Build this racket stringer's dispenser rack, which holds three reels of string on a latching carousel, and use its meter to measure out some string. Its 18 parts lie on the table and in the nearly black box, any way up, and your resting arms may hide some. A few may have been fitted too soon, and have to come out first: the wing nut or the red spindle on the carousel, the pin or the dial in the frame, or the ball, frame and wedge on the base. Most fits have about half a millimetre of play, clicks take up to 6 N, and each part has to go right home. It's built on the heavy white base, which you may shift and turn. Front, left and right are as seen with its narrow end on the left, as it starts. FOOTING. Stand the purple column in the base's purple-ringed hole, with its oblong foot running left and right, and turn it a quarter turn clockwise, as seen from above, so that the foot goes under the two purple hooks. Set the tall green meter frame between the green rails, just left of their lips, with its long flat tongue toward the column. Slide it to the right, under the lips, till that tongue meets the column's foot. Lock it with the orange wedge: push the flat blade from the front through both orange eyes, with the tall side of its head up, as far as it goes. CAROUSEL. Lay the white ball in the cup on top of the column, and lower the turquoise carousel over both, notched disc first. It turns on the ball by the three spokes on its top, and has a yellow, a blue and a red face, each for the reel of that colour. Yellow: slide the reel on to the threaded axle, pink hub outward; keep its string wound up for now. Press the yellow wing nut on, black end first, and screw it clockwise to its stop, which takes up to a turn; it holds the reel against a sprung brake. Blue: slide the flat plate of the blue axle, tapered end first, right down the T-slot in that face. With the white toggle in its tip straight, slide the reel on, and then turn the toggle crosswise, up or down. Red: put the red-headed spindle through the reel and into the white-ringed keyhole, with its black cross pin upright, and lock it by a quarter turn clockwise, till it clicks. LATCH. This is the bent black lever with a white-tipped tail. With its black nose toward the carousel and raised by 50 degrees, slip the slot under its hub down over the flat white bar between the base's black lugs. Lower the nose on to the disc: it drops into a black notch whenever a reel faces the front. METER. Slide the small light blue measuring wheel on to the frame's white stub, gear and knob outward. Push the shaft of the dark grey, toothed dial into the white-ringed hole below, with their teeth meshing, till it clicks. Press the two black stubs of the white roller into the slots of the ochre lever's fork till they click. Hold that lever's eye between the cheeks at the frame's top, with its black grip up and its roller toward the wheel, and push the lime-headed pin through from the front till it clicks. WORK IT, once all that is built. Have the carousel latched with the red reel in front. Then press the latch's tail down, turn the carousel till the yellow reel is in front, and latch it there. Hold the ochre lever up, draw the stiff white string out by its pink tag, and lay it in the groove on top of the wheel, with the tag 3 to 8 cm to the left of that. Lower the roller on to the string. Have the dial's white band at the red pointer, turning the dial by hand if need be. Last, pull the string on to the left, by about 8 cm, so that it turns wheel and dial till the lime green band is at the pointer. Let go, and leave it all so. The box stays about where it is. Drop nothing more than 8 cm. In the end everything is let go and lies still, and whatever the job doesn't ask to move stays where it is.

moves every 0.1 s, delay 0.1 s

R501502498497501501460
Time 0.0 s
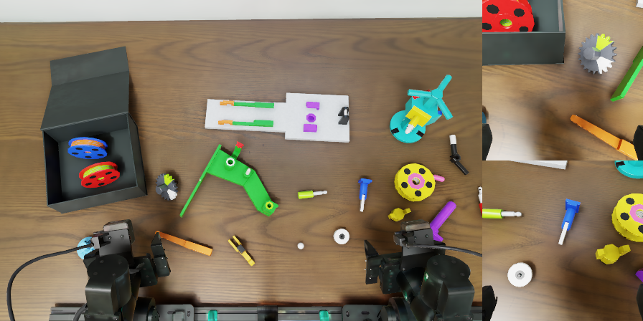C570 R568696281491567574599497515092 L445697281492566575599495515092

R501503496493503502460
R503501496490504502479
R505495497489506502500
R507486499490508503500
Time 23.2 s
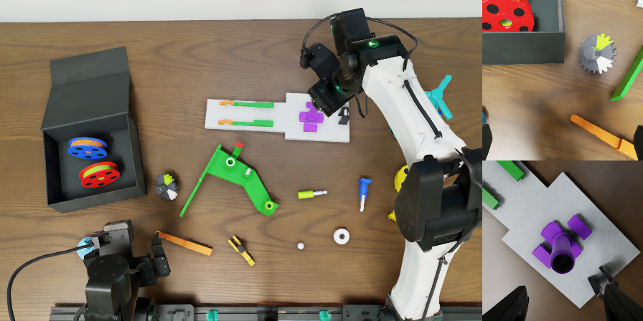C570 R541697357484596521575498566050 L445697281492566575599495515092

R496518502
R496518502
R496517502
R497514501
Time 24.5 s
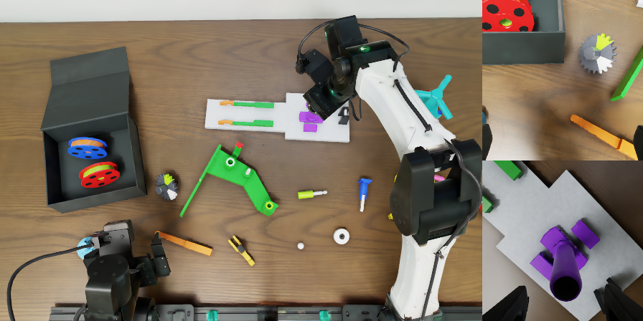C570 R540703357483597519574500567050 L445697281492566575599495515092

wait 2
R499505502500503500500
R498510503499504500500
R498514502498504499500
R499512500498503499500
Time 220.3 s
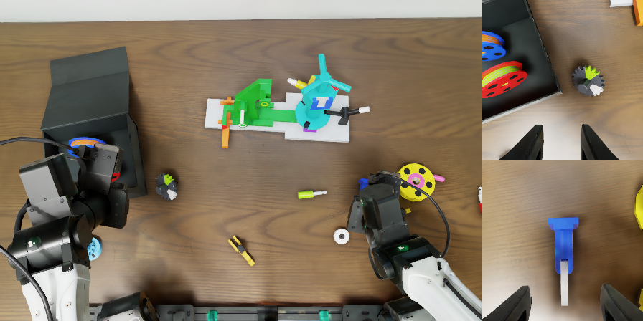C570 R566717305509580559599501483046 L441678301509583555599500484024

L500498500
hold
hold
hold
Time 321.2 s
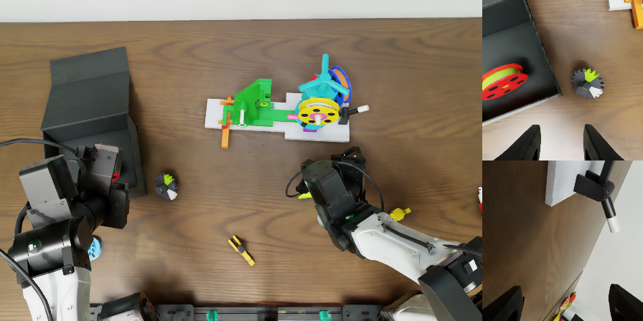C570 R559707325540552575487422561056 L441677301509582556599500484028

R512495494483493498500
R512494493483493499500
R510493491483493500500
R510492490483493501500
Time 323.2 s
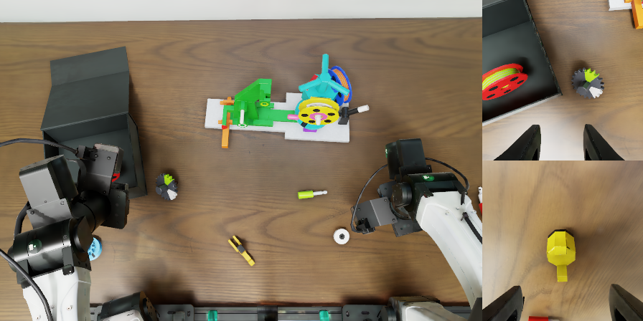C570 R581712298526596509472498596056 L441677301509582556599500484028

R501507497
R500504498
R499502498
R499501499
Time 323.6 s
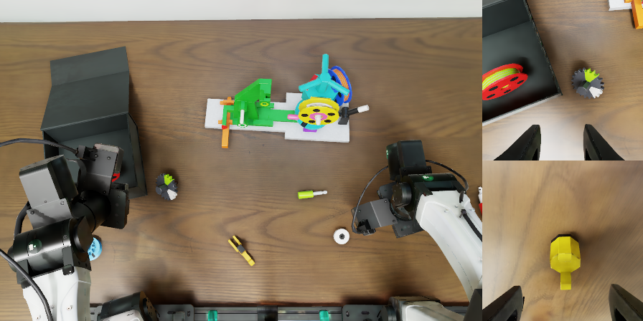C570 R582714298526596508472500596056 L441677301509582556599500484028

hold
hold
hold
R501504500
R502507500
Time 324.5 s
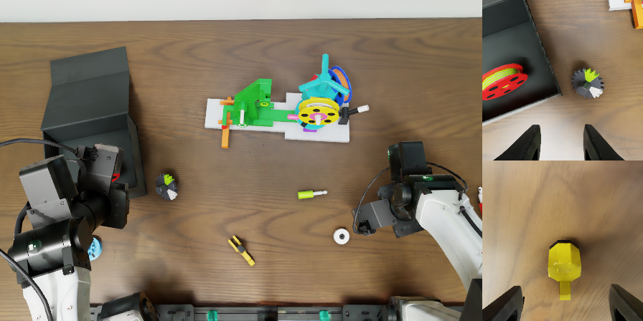C570 R582717298525597508470500595056 L441677301509582556599500484028

R501504500
hold
hold
hold
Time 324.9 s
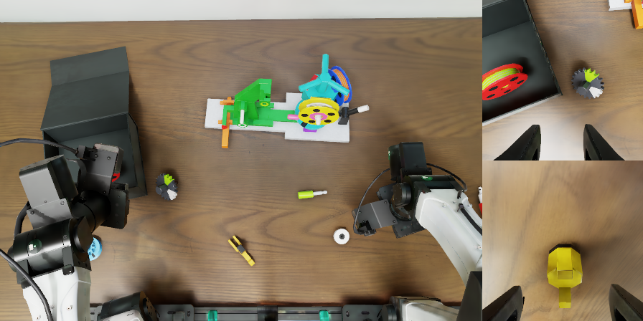C570 R583718298524597507470501595056 L441677301509582556599500484028

R502506500
R503510501
R503512499
R501507499
R501506499
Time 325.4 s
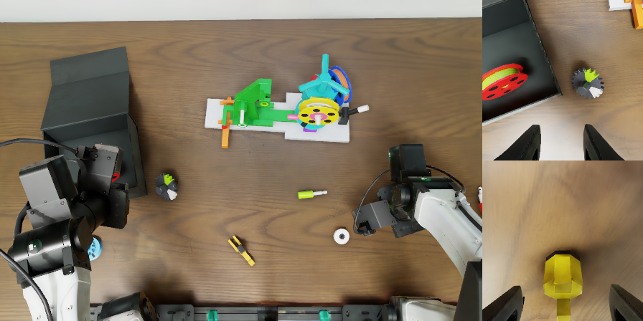C570 R583721299524597507470500595056 L441677301509582556599500484028

R502506500
R503508500
R502508500
R502507500
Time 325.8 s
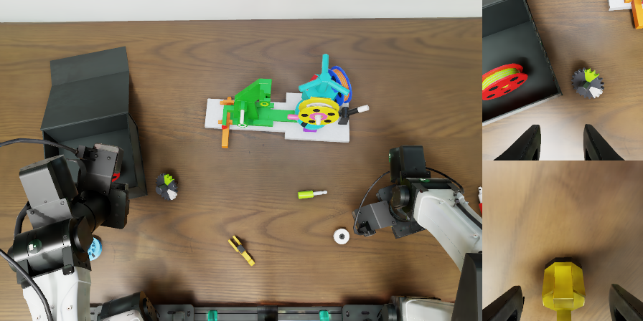C570 R584723299524597508470500595056 L441677301509582556599500484028

R501505499
R501502499
hold
hold
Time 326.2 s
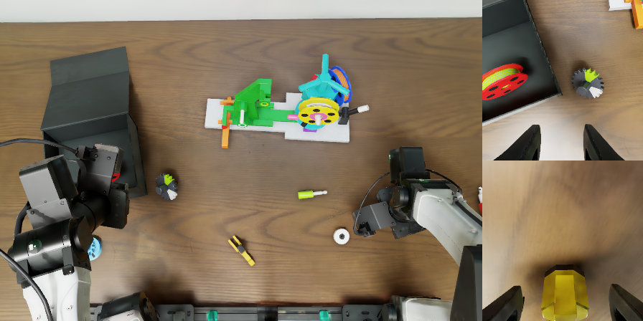C570 R584725299524597507470500595056 L441677301509582556599500484028

R500500500500500501460
R500500500500500501460
R500500500500500500465
R500500500500500500475
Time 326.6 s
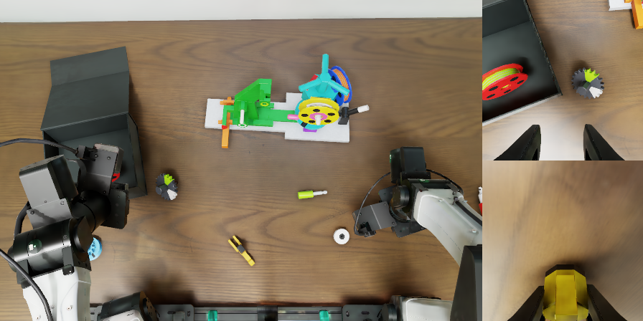C570 R585725299524597507470500595025 L441677301509582556599500484028

R500500500500500500476
R500500500500500500476
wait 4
R500481508503500500490
R500462516506500500490
R487455525508504502490
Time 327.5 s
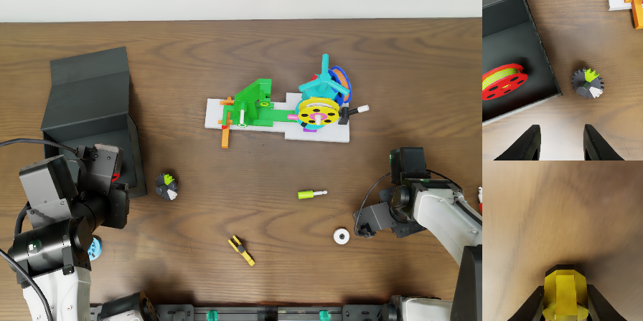C570 R584724297524597505470502595025 L441677301509582556599500484028

R473454536509508504490
R463467533507514506490
R459476531506520508490
R467485524505520507490
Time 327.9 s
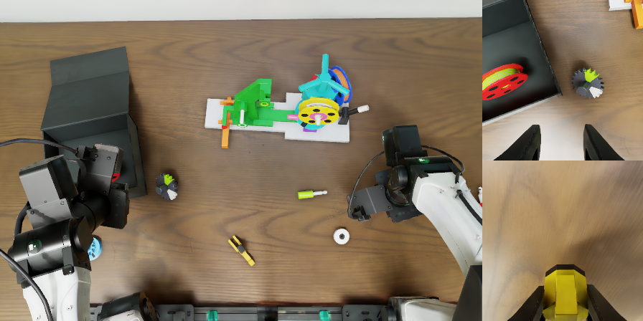C570 R579713304522597507473499596025 L441677301509582556599500484028

R465487521505522507490
R461487520504523507490
R465488519503520506490
R463489518503522506490
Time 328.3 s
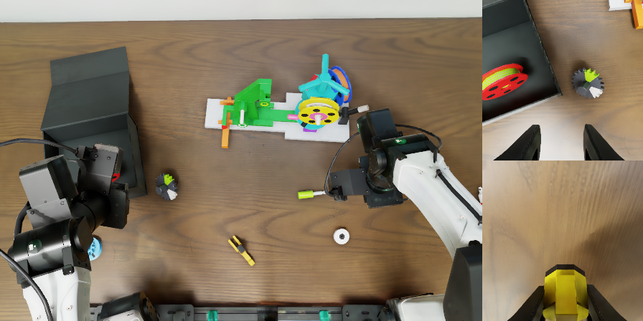C570 R567710309517599504492497600025 L441677301509582556599500484028

R459489516502524505490
R463490514502521505490
R461490513502522504490
R458490511501524504490
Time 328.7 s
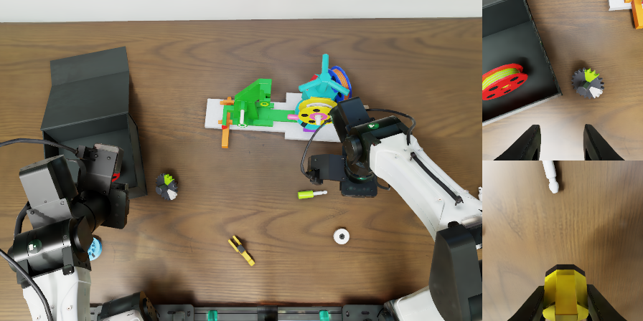C570 R556709312514599500510498599025 L441677301509582556599500484028

R462491511502520504490
R460494507501523503490
R458495503499526502490
R465496504500521502490
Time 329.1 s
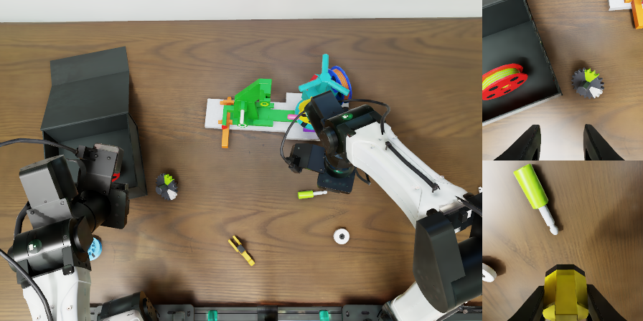C570 R547708314512599497526500596025 L441677301509582556599500484028

R464497501499523501490
R460497498498526500490
R452500496498529499490
R450502492497531498490
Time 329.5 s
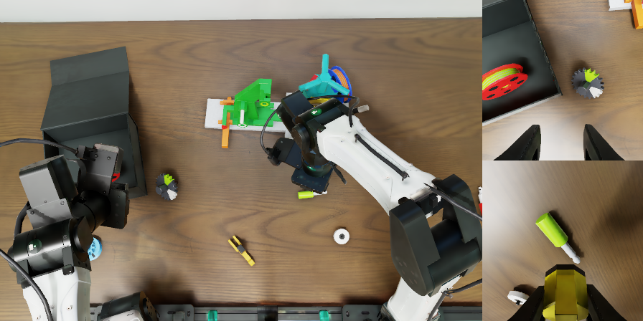C570 R535709312512599489548504588025 L441677301509582556599500484028

R451501490498531497490
R451500490499530496490
R462498493500524497490
R466502493501522497490
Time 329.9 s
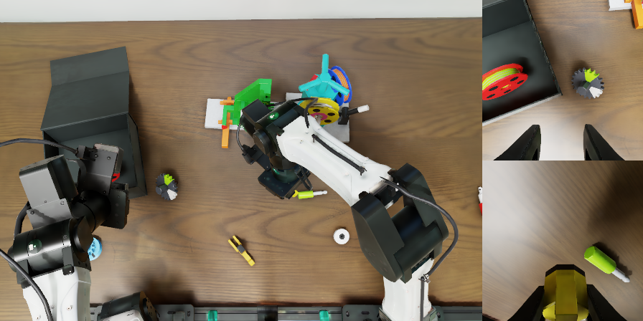C570 R521712308513597482568505573025 L441677301509582556599500484028

R469505492500520497490
R469507490500518496490
R474505492500515497490
R481506495501511498490
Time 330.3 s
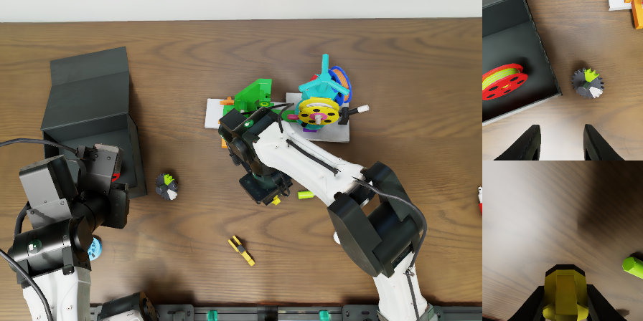C570 R513715305514597478580502560025 L441677301509582556599500484028

R486506499502508499490
R488508500502506500490
R489508500501504500490
R491508499501503500490
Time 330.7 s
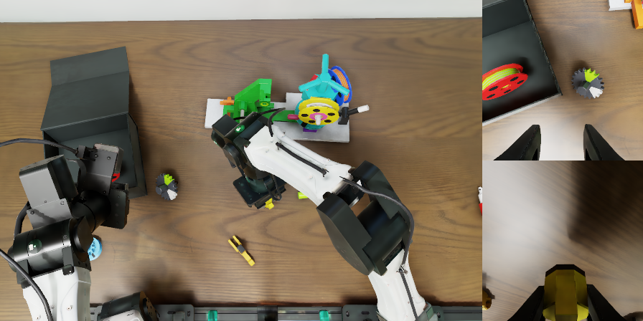C570 R511717303514596477584501555025 L441677301509582556599500484028

R492508498
R492508497
R494509495499502499490
R496508495
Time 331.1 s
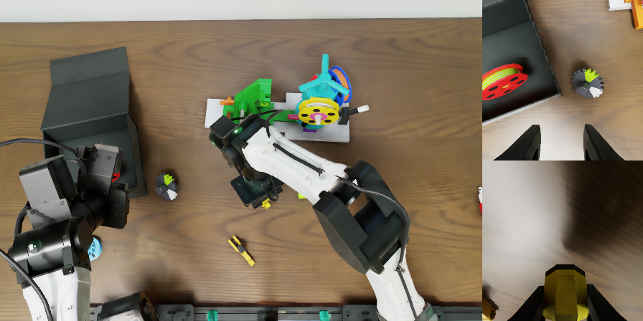C570 R509720304513597478585501553025 L441677301509582556599500484028

R497505495
R496503496
R496502497
R496502497
R496502497
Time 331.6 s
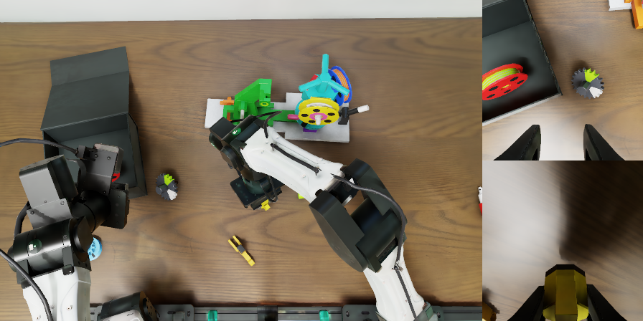C570 R509721304513596477585501552025 L441677301509582556599500484028

R497501497
R498500499
hold
hold
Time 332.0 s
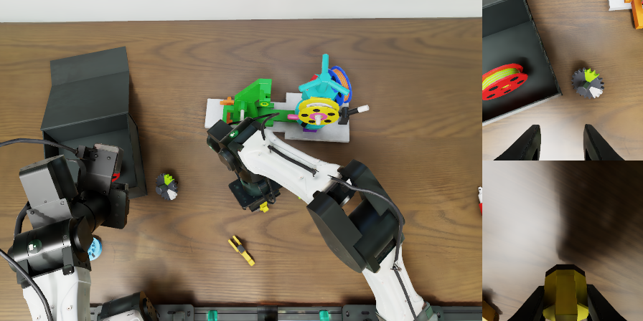C570 R508721303513596477586501552025 L441677301509582556599500484028

hold
R500503501502500500490
R500506501
R502506499502500500490
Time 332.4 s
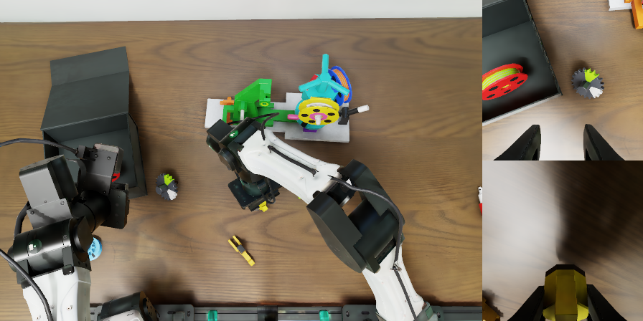C570 R508722303512597478586501551025 L441677301509582556599500484028

R504507498
R505507499502500500490
R504505500
R504501500
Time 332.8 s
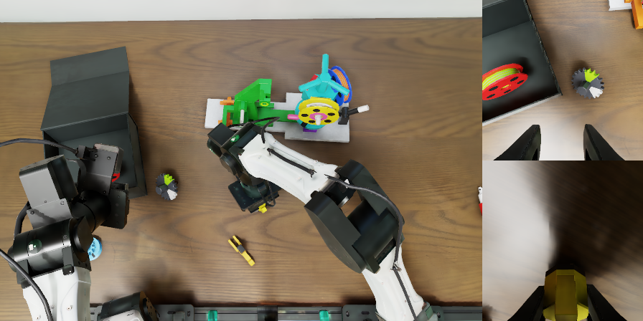C570 R508725303511597479586501551025 L441677301509582556599500484028

R504499500
R504499500
R504499500
R504499500
R504499500
R504499500
R504499500
R500494502502500501490
R496489505502501503490
R496489505502501503514
R496489505502501503514
R496490506503500503512
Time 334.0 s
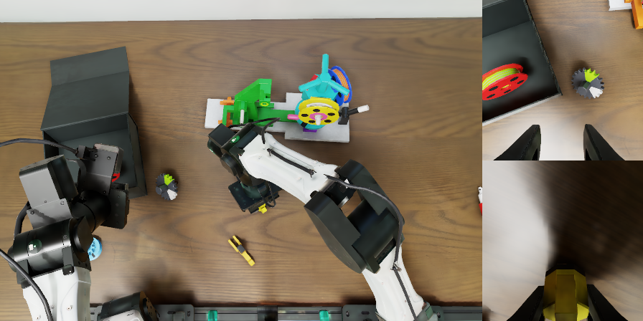C570 R508725303511597479586501551032 L441677301509582556599500484028

R496489506503500503500
R497490505502500503500
R496490505502500503500
R497494504502500502500
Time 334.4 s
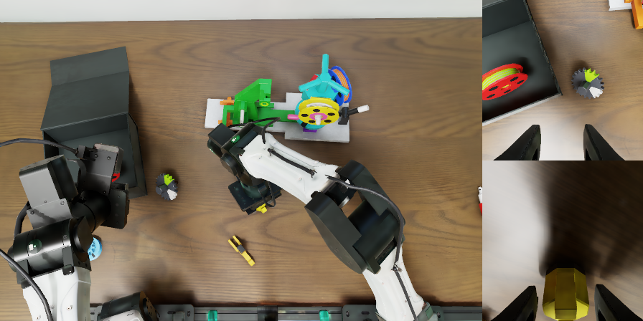C570 R507724303511597480586501551038 L441677301509582556599500484028

R499500502501499500500
R502505500
R504507499499499498500
R504508498
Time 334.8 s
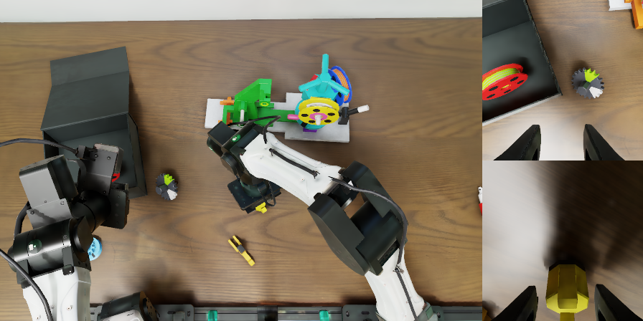C570 R507723304510598481586502551038 L441677301509582556599500484028

R504508497498499497500
R504508497498499497500
R504508498
R504508499
R504508499
R503508498
R503508498
R503507499
R503505500
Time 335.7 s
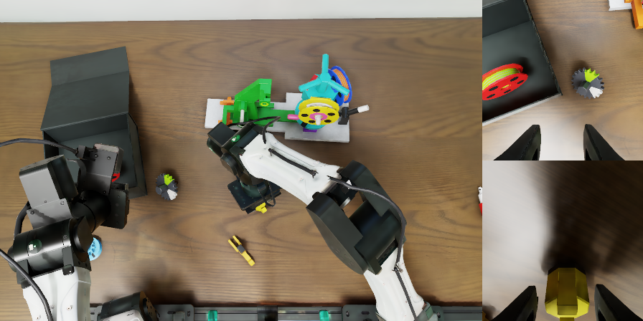C570 R507724304510597480586501551038 L441677301509582556599500484028

R501502500
hold
hold
hold
R496486505502500502500 L503494500499500500528
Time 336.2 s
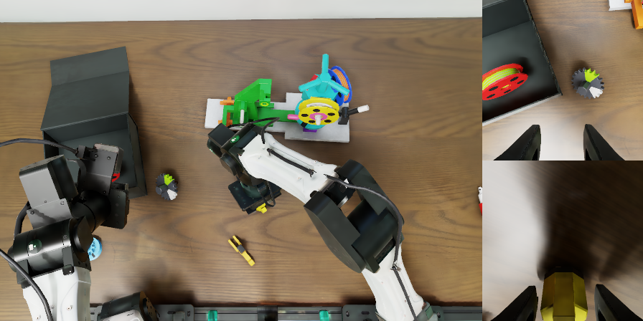C570 R508725304511597480586501551038 L441677301509582556599500484028

R492473510503500503500 L507490500498500499528
R489462513505500505500 L508485501497499499513
R495456515505502507500 L512487503496498497500
R504452515504504508500 L515493503495496495500
